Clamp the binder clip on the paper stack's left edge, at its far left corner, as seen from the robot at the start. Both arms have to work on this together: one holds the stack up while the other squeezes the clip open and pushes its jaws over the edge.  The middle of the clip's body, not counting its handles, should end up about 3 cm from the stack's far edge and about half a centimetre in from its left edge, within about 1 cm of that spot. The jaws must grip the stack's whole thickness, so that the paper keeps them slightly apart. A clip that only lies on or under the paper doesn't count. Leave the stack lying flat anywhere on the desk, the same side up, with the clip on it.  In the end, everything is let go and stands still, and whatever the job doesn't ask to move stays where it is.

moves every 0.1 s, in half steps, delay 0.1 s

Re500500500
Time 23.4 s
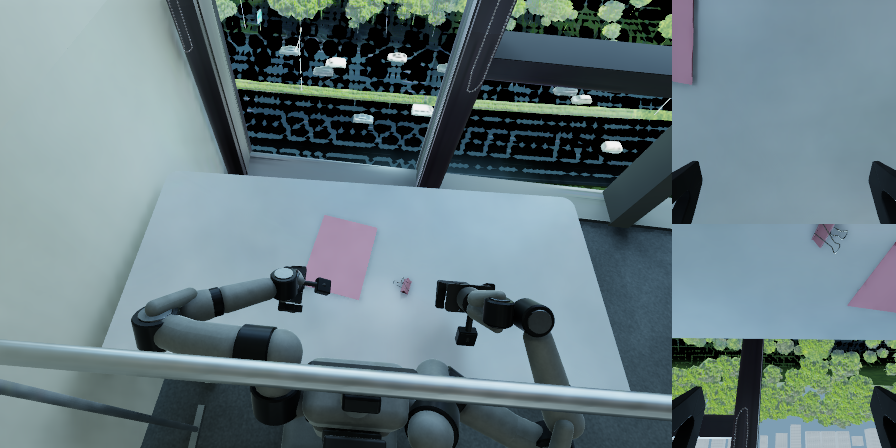C558 R584729343505583556400501507089e616726256 L474779356500600498492498400089e416691308

R501500502499502504500e501502502
R500498506497502510500e501502504
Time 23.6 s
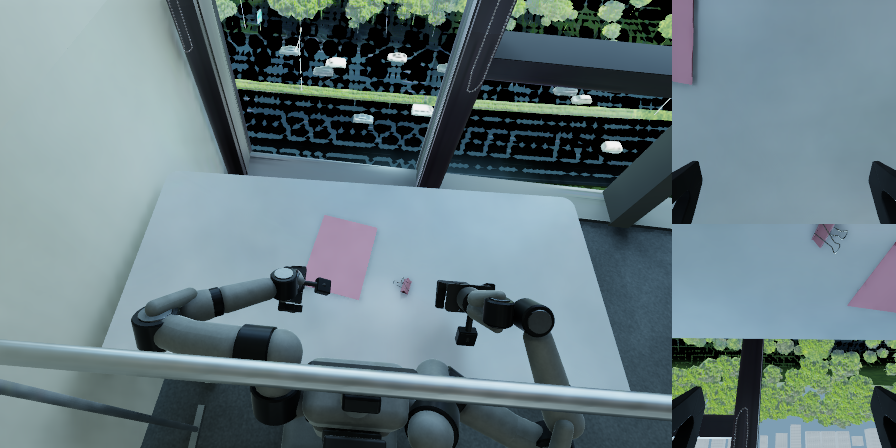C558 R584729343505583556400501507089e616726256 L474779356500600498492498400089e416691308

R497496512498502514500e502502507
R498494516499504518500e504502509
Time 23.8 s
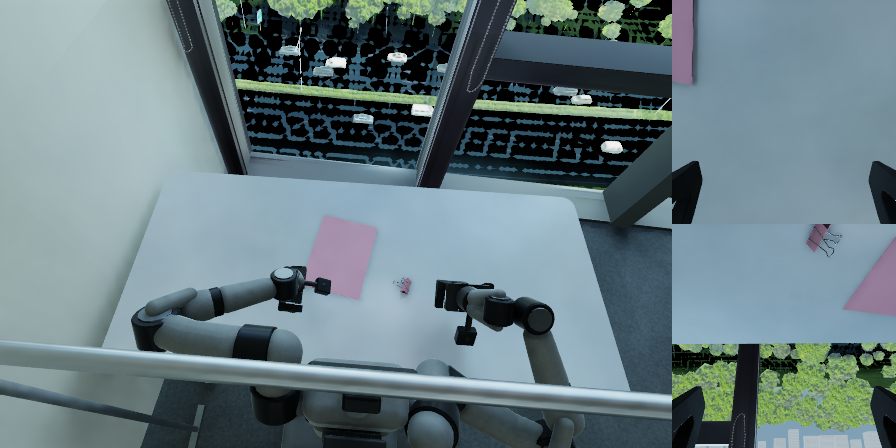C558 R583730344502584555400498507089e616726256 L474779356500600498492498400089e416691308

R496494520497504524500e505502512
R498492522494506527500e506502516
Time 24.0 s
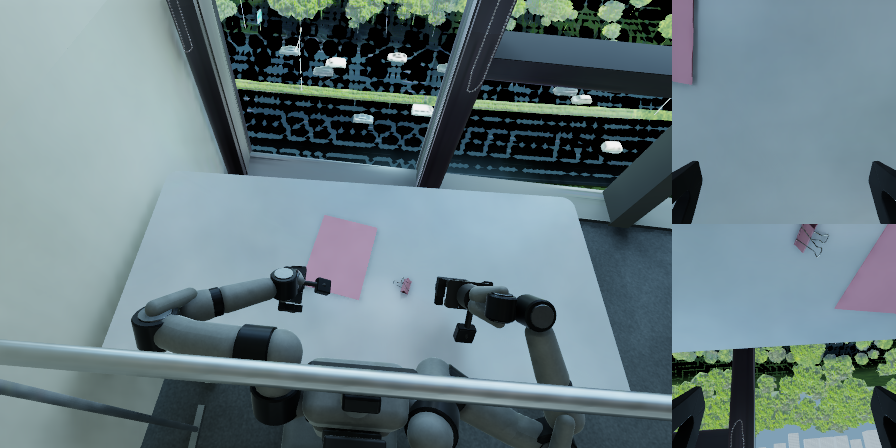C558 R582730345497584553401492507089e616726257 L474779356500600498492498400089e416691308

R497490526494508529500e507502519
R492486529495506532500e507502521
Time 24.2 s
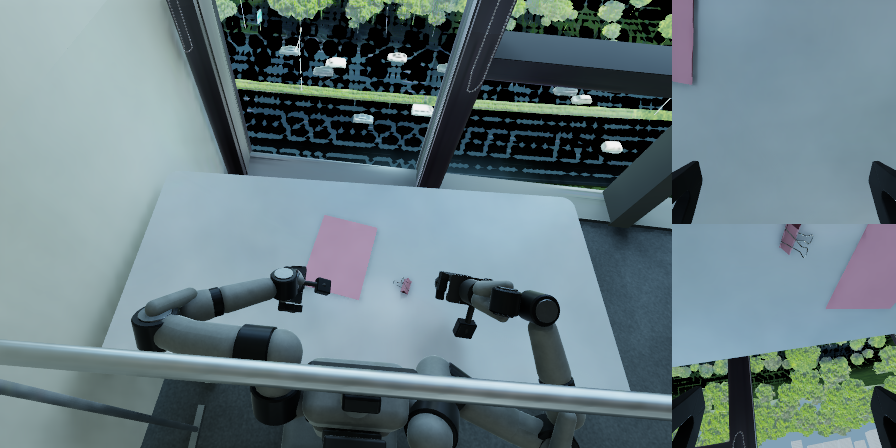C558 R582730348489586551402481510089e617726259 L474779356500600498492498400089e416691308

R491486533494506536500e506502523
R494484536491508539500e506502523
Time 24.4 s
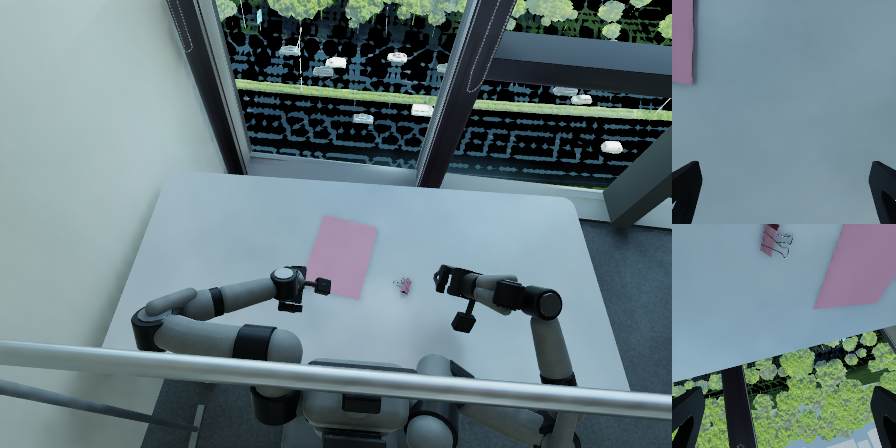C558 R581730350482585549404473512089e618726261 L474779356500600498492498400089e416691308

R493482538490510541500e507502525
R492482541490510543500e506502524
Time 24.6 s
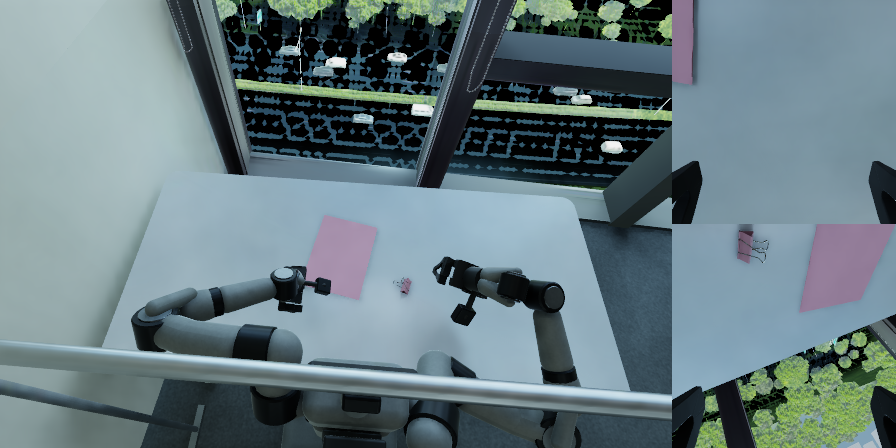C558 R579729354469584545411458517089e619726264 L474779356500600498492498400089e416691308

R494484544489510545500e507500527
R495484548487512544500e506498529
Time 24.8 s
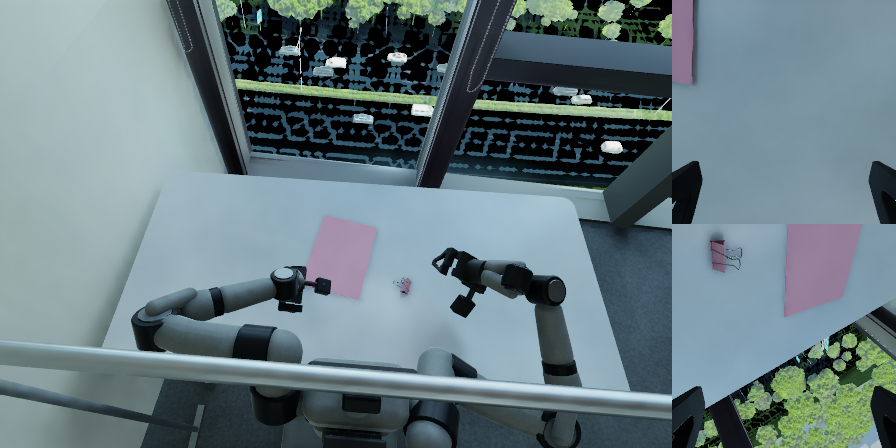C558 R578729357461581543416449520089e619726266 L474779356500600498492498400089e416691308

R494484550486512544500e506498531
R496486551484514543500e505496533
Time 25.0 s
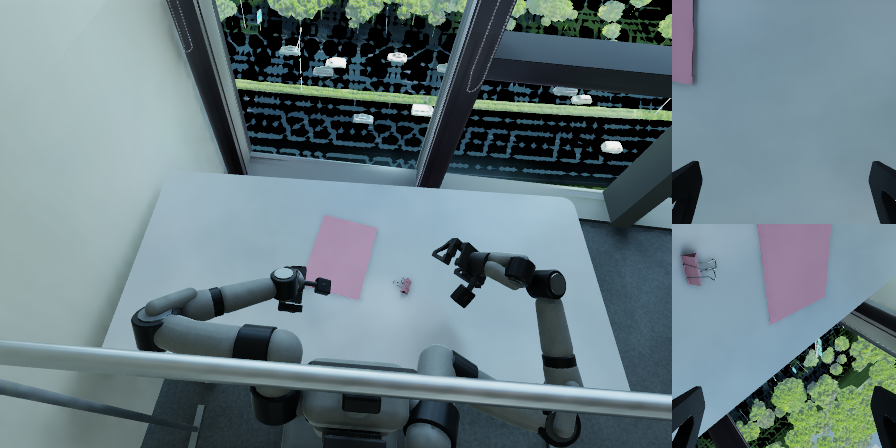C558 R577728363448576539429436529089e620726270 L474779356500600498492498400089e416691308

R497486553484514543500e504496530
R497492555482514543500e503494532
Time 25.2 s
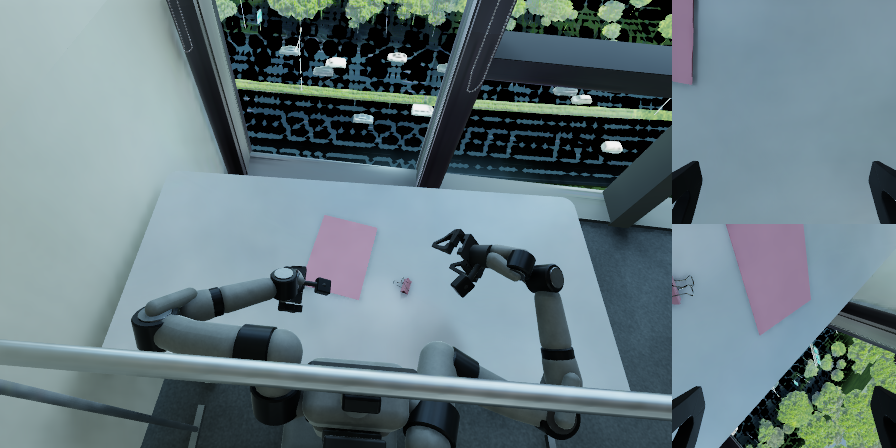C558 R576728367438570537441428536089e621725273 L474779356500600498492498400089e416691308

R496500557480516542500e503492532
R496502557478518540500e502490530
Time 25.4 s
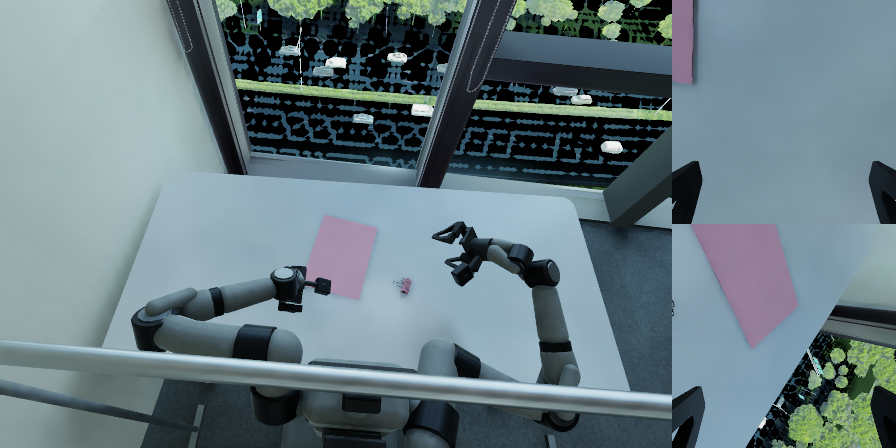C558 R575729373430563535454424545089e621724276 L474779356500600498492498400089e416691308

R495510555475518537500e501488532
R493518554474518532500e500488531
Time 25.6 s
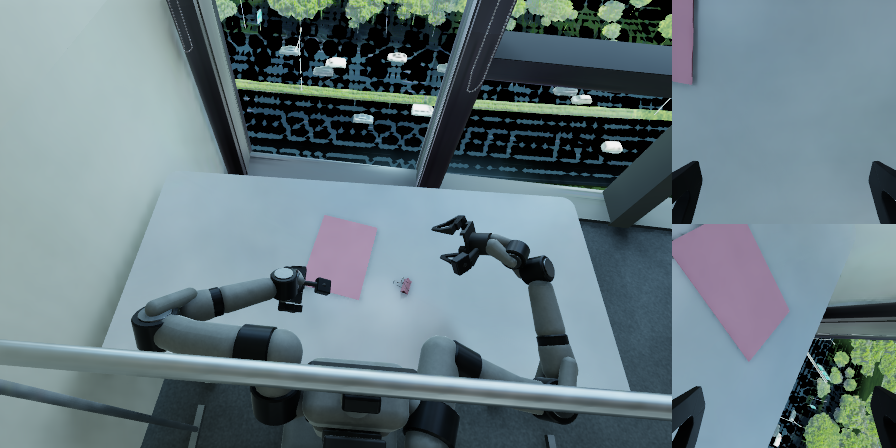C558 R575731378424556533468423555089e621723279 L474779356500600498492498400089e416691308

R494524552475518530500e500486531
R495532548473518528500e498486529
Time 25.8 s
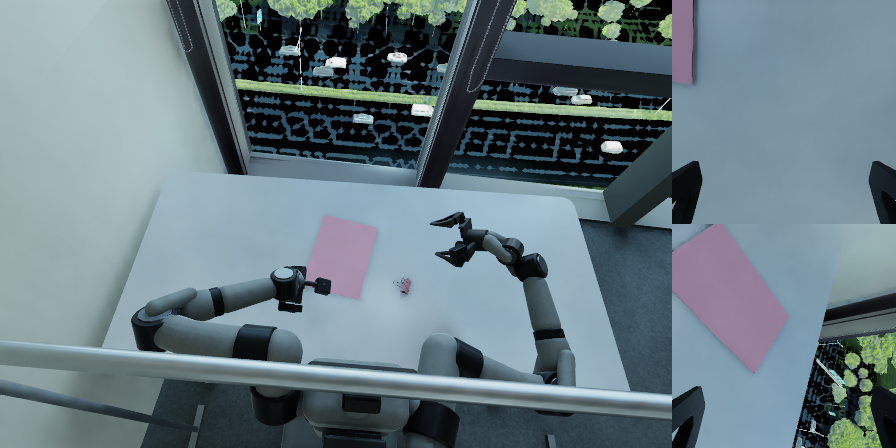C558 R573734383420551533480427565089e621722282 L474779356500600498492498400089e416691308

R494540544470520525500e499484527
R492544537471520521500e497482524
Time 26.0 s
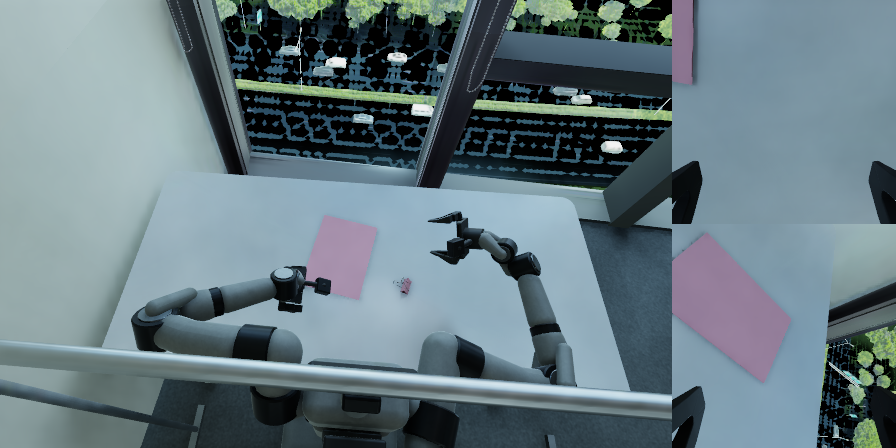C558 R573738386418547532488431571089e621721284 L474779356500600498492498400089e416691308

R491550531470520517500e496482522
R493558525469520514500e496482522
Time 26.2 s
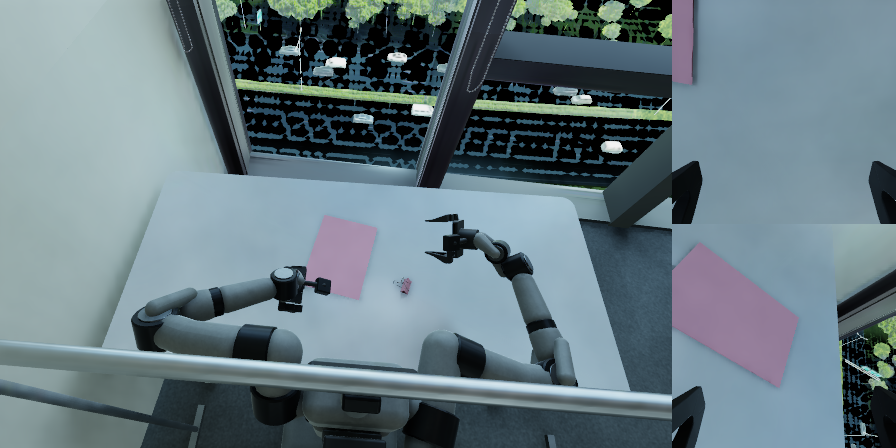C558 R571745390417545533500442581089e621719287 L474779356500600498492498400089e416691308

R493564517470518510500e495482519
R495566509471518506500e495480517
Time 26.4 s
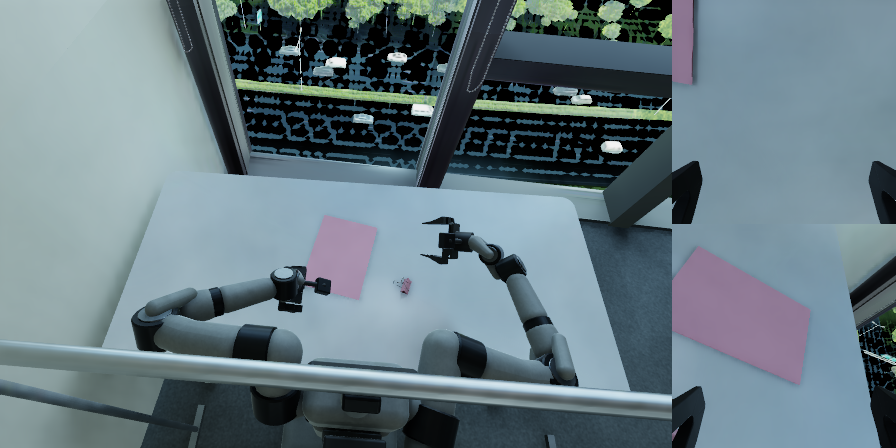C558 R570753391417545533508452588089e620717289 L474779356500600498492498400089e416691308

R499566504472518503500e496480515
R501568498473518501500e494480515
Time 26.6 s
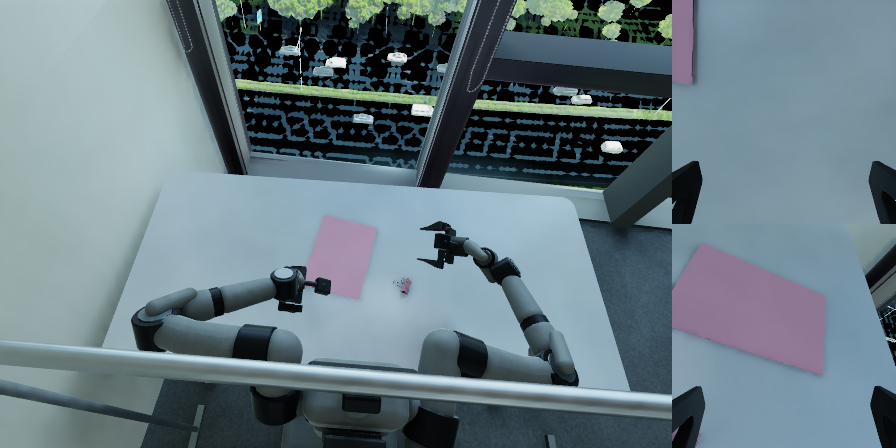C558 R570760391418548532515463592089e620715290 L474779356500600498492498400089e416691308

R502568492473516499500e494480513
R504566485476516497500e495482511
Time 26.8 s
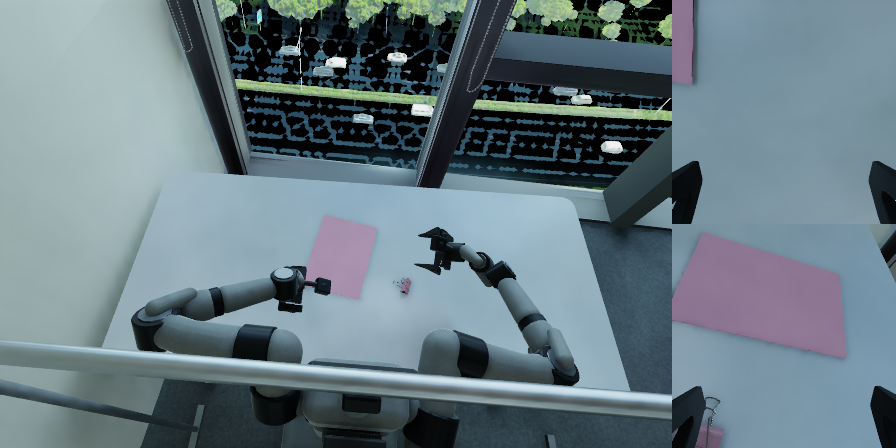C558 R570769389420551532520473594089e619713291 L474779356500600498492498400089e416691308

R507560481477514493500e495482509
R510560478477512492500e495482509
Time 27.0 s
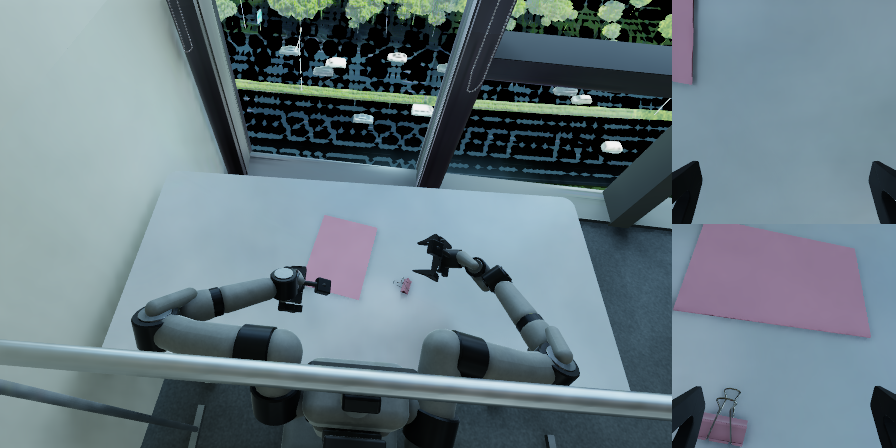C558 R570774388422554531524479595089e619712292 L474779356500600498492498400089e416691308

R515554477479512492500e496484507
R513548477483512493500e496486505
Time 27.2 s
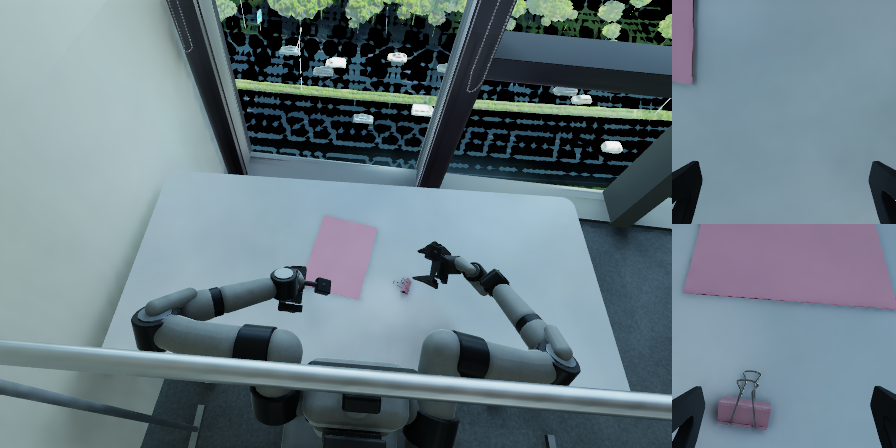C558 R571783384426560529528489595089e619709293 L474779356500600498492498400089e416691308

R513542477486510492500e496486505
R515538477488508492500e496488505
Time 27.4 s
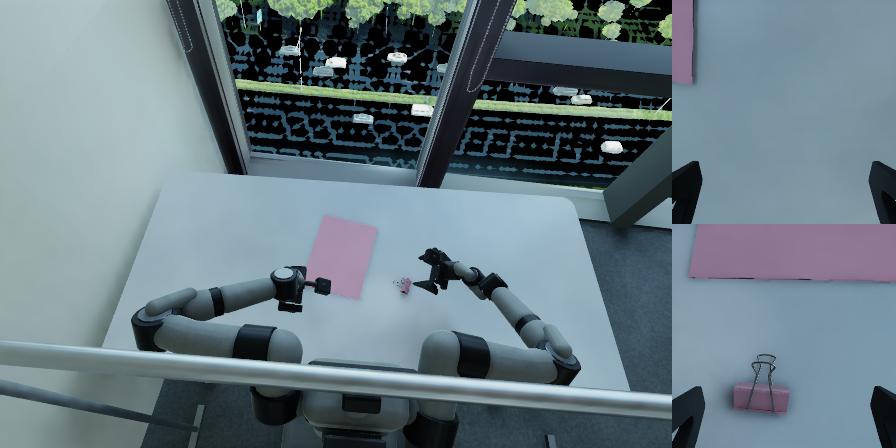C558 R573788380428564528531494595089e618708293 L474779356500600498492498400089e416691308

R511530482490506493500e496492505
R510522488491504493500e497494503
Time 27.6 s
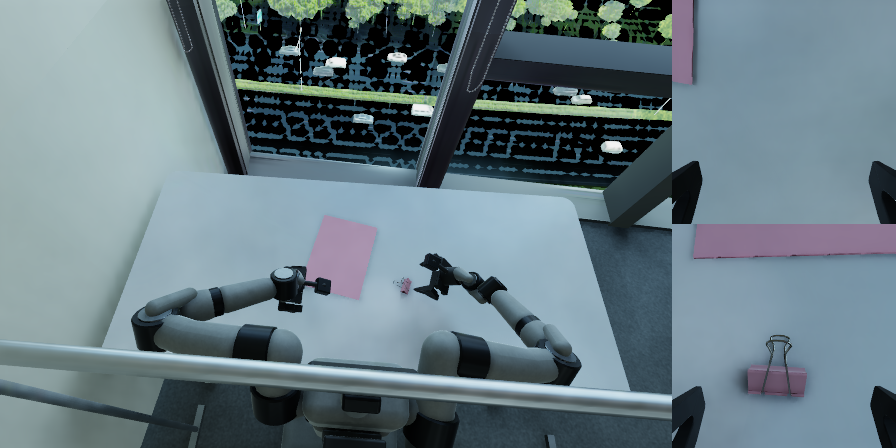C558 R574792377431567526533498594089e618707293 L474779356500600498492498400089e416691308

R505516491495504496500e497496503
R503508497e499498504
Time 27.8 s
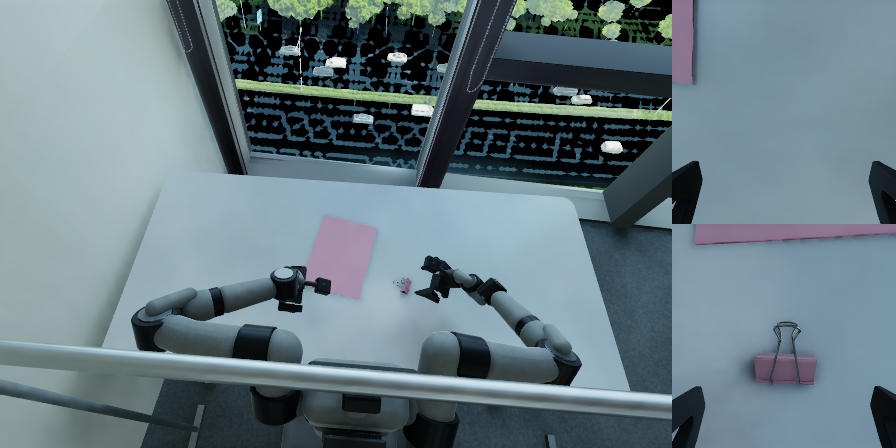C558 R575794376432569525535500594089e618706294 L474779356500600498492498400089e416691308

R502504501e499500502
R500498506
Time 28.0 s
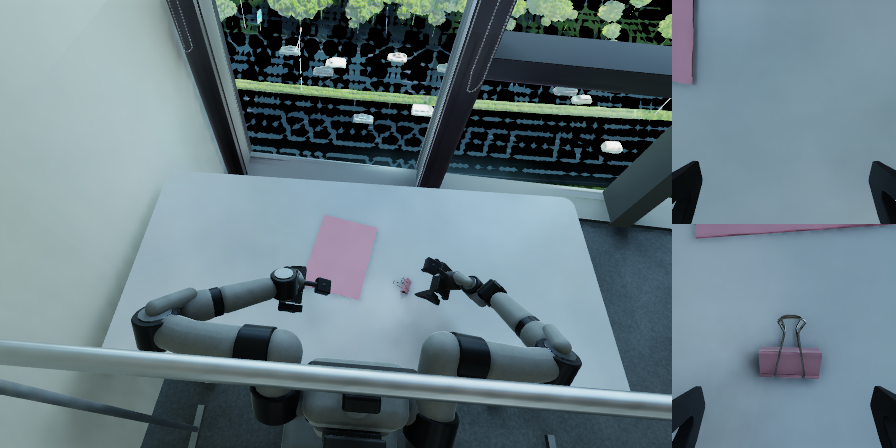C558 R575795375433570525535500594089e618706294 L474779356500600498492498400089e416691308

R498498506
R496498505
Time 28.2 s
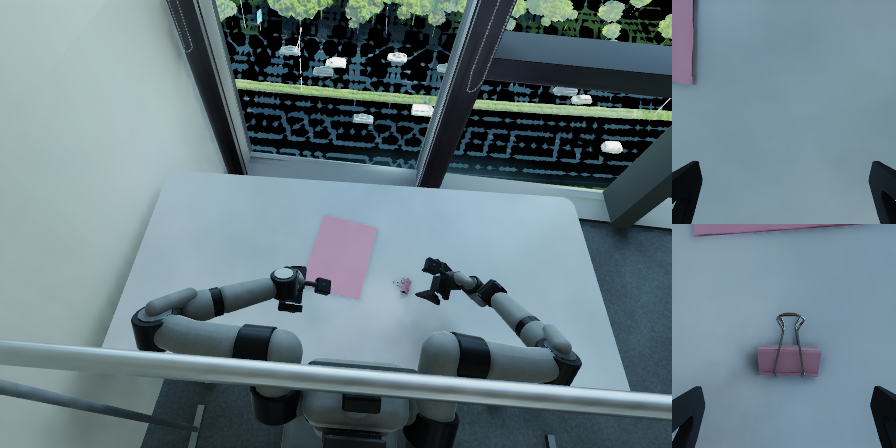C558 R576795375433570525535500594089e618706294 L474779356500600498492498400089e416691308

R496498505
R499498504
hold
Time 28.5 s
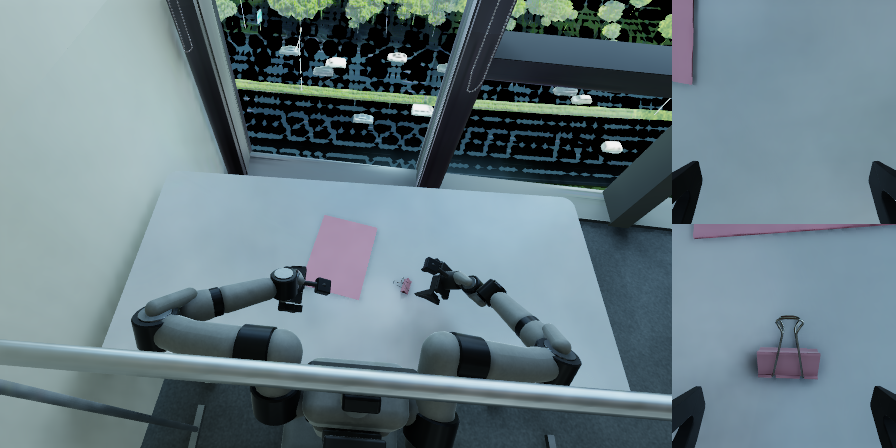C558 R575795375433570525535500594089e618706294 L474779356500600498492498400089e416691308

hold
R483524508498502499483
R470546512498504499483
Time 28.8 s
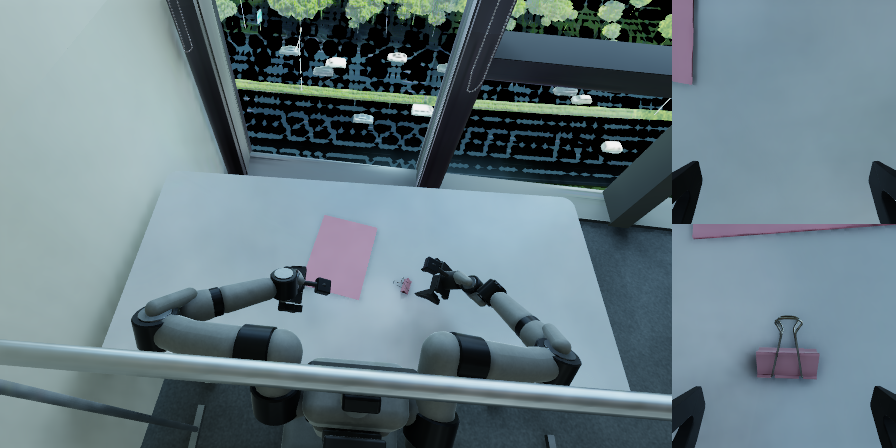C558 R575795376433570526536500593085e617707294 L474779356500600498492498400089e416691308

R458552509500504500492
R471540500
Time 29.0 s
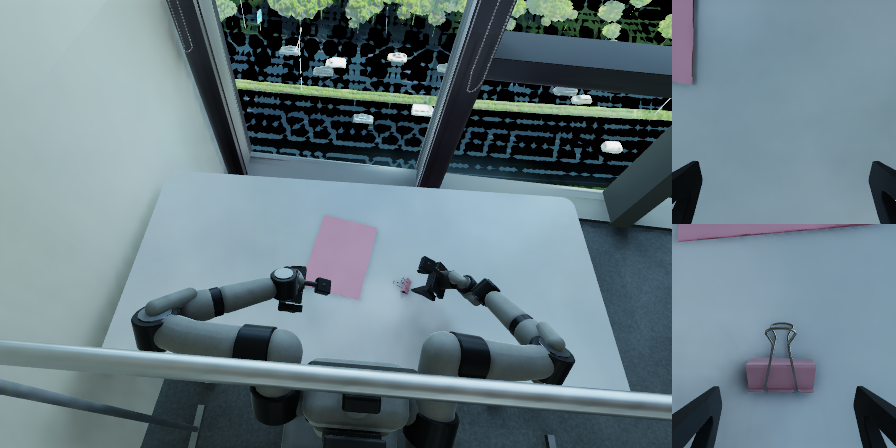C558 R573798378433570527538500593071e617709296 L474779356500600498492498400089e416691308

R483532501
R487530503
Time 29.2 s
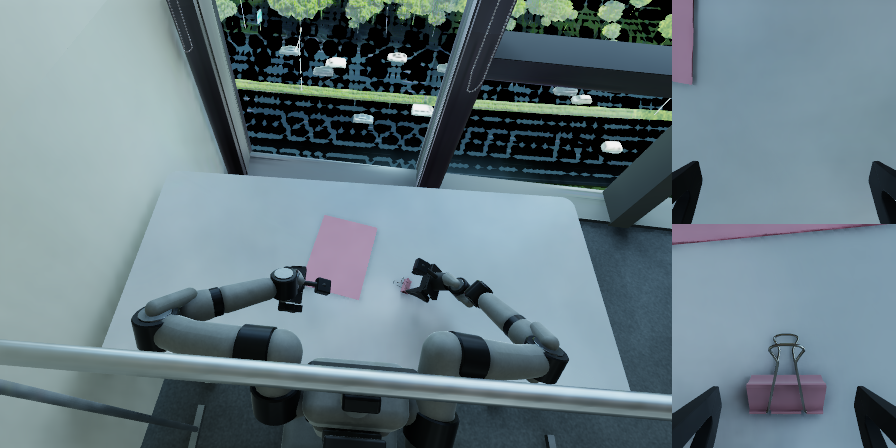C558 R569802378433569528538500592071e616712297 L474779356500600498492498400089e416691308

R483530501
R485524502
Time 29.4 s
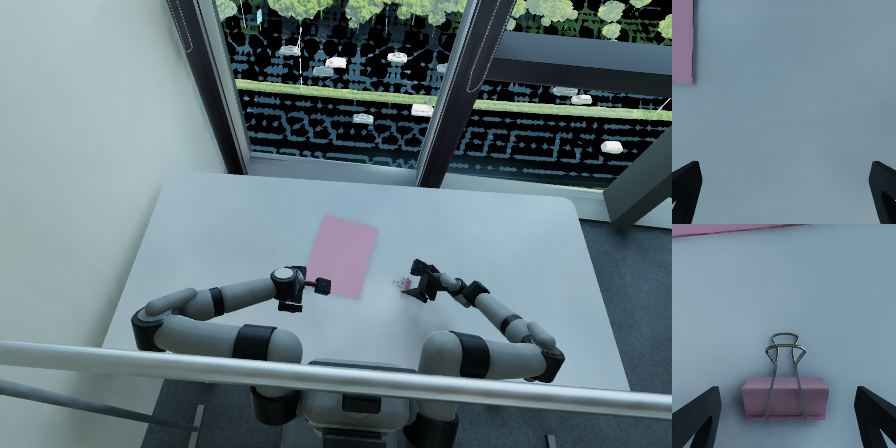C558 R568805379434570528539500592071e615715298 L474779356500600498492498400089e416691308

R491518504
R495516503
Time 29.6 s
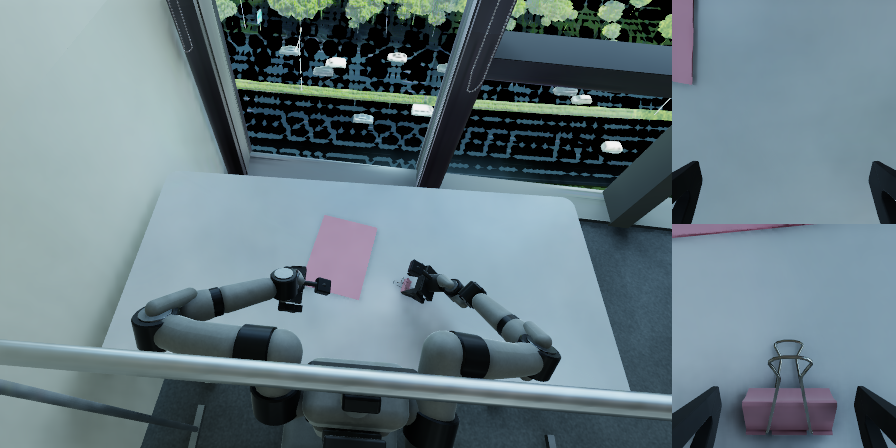C558 R566807379433569527538500592071e614717299 L474779356500600498492498400089e416691308

R496514501
R498514499
